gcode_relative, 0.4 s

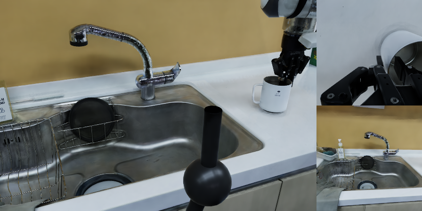R 601 -309 378, 0 0 -100, 0 100 0, 25. Camera -45 417 742, 82 -35 -45, -39 -92 0

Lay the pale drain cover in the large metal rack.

G91 G1 X1.4 Y14.4 Z50.3 A-0.2 B0.2 C0.0 S83.0
